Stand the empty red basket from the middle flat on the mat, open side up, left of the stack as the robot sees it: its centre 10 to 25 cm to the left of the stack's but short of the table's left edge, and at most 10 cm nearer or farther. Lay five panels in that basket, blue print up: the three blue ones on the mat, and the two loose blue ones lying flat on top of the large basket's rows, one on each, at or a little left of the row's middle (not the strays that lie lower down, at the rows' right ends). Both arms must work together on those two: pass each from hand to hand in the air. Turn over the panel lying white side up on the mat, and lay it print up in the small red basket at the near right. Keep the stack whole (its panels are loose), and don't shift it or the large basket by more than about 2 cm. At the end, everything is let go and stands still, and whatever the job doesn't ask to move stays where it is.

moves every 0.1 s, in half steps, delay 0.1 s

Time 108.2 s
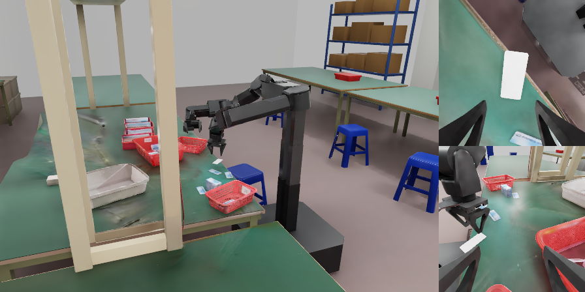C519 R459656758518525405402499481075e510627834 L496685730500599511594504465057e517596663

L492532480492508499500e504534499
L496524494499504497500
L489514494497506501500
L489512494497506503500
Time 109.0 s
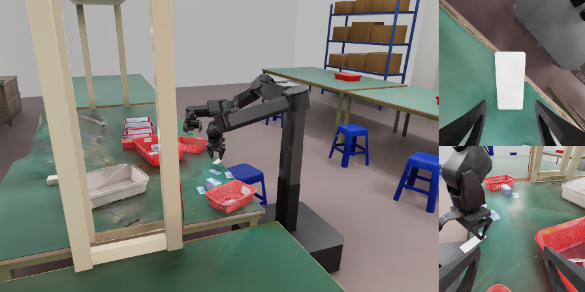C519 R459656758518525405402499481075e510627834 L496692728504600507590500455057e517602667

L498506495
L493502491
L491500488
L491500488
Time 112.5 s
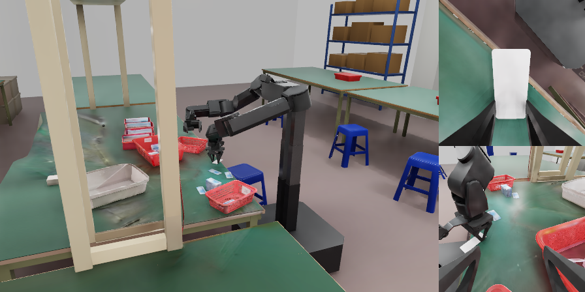C519 R459656758518525405402499481075e510627834 L495697728503600507590500455034e518608667

L509506505501502498493
L509506505
L509506505
L509506505
L509506505
L509506505
L509506505
L509506505
L509506505
R512502479492502499500 L504478506503500497490
R523506459486504497500 L500450506507500498490
R542516447482500496500 L490436503523496495490
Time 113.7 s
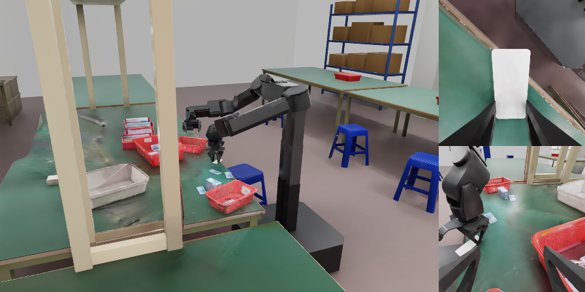C519 R458655757515522404401498484075e511628835 L495696728504600507590500456034e518608666

R548518443482500496500e513518500 L478432496536492496490
R547510434480500497500e510518497 L473450482538486495490e523504423
R556512437484494496500 L478462484538488495490e526516433
R549514441480498495500 L484466496541488491490
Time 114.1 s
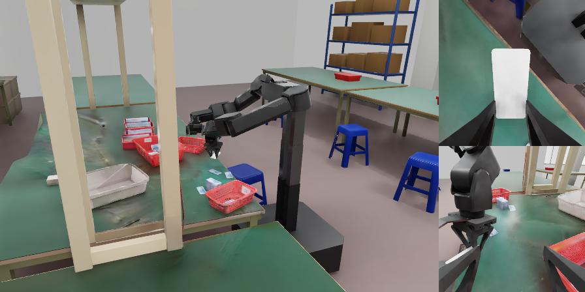C519 R463657748512512401401498488075e513631835 L492687728506597525592505461034e520605658

R546510436479500494500 L486474493539490493490
R545506429478500496500 L479474488539486493490
R543500433478500496500 L476476483537486492490
R531498443486498497500 L476478483536486494490
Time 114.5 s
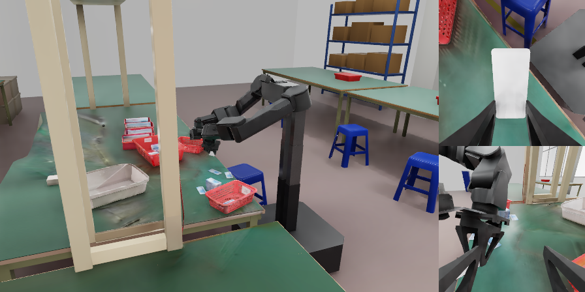C519 R470660738509499400400499491075e517639832 L489682728508583556595510471034e525610648

R524496451492496497500 L478474486539486493490
R513494464 L478474484539486493490
R512492472 L477476481537486492490
R512494479 L476478483537486492490
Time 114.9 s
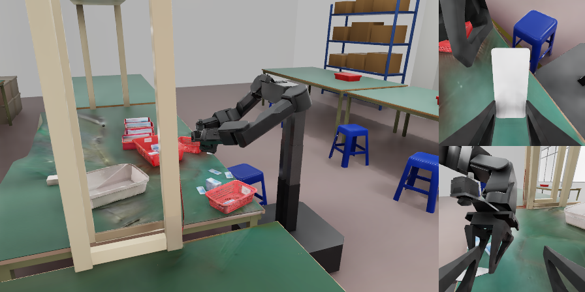C519 R472660732509496400400499491075e518643829 L486678727507566575597511480034e529614643

R511494483 L476478483537486492490
R512496485 L474476482537486492490
R512496485 L468470478538484495490e519528490
R514498486 L460466475538482495490e518528492
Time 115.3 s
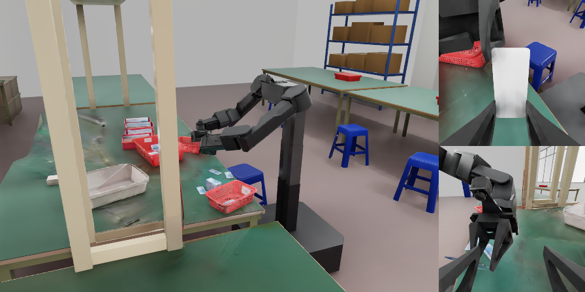C519 R472660731508495400400499492075e518643829 L485675727507541591599507489034e532621641

R515498486 L454462473541478493490
R517504489 L451464472535478498490
R520506492 L447462470530480500490
R512506491 L463470478524488498490
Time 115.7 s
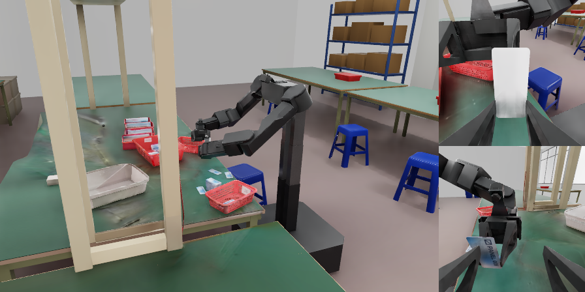C519 R473659730510495401400499490075e518643828 L480670724498515599600503501034e535626641

R504502495 L486486491511496498490
L489486500513496498490
L492478506522496499504
L489482502522494497490
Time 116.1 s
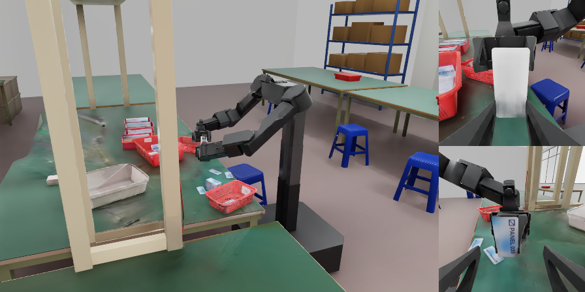C519 R474659729510494401401499490075e518644828 L477667721493504600600502507034e535627642

L489484500518496496493
L490486503511498498493
L494488506504500501493
L497488508
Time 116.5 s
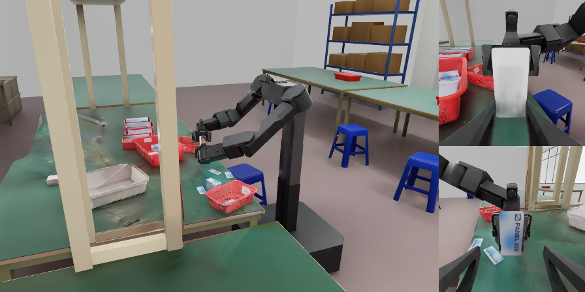C519 R474660729510494401401500490075e518644828 L475667720490495599599498510034e535629643

L500488506
L500486506
L500486506
L500490506
L500492506
L501492504
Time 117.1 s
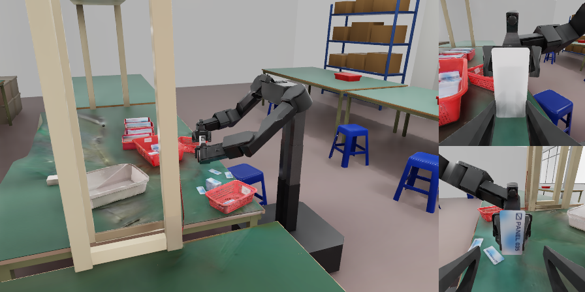C519 R474660729510494401401500490075e518644828 L475666720490495599599499510034e535629643

L501494504
L499496502
hold
hold
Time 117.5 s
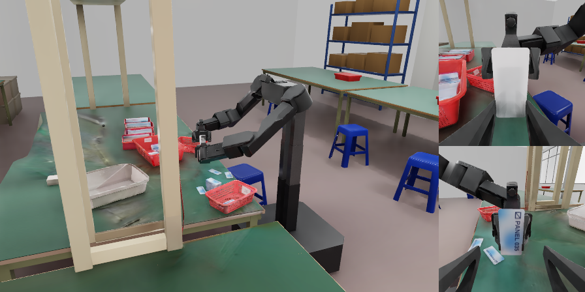C519 R474660729510494401401500490075e518644828 L475666721490494599600499510034e535629644

R502498484
R504498472498502499500
R506494466
R507496479
R503498486
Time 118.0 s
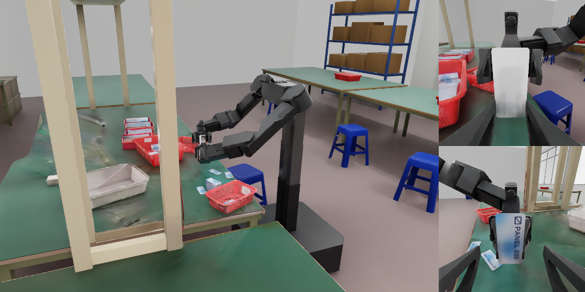C519 R474659725509493401400499491075e518646825 L475665721490494599600499510034e535629644

R500496487
R502496482
R503494480
R502494482498500499500
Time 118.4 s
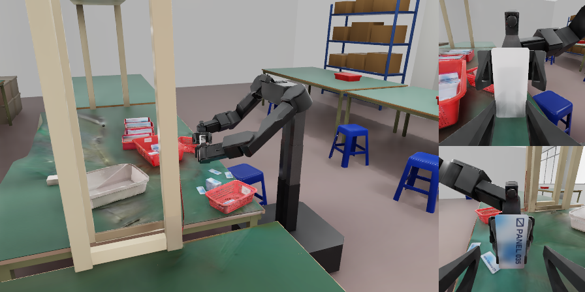C519 R475660723509494401400500491075e518646824 L475665721490494599600499510034e535629644

R502492484
R500492487
R498494493
R497494497
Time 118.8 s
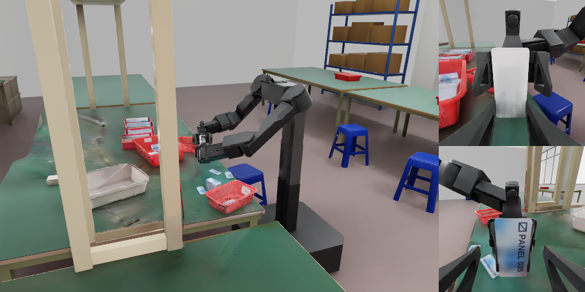C519 R475660720509493401400501491075e518648823 L475665721490494599600499510034e535629644

R496496499
R498496499
R498496499
R497496501
hold
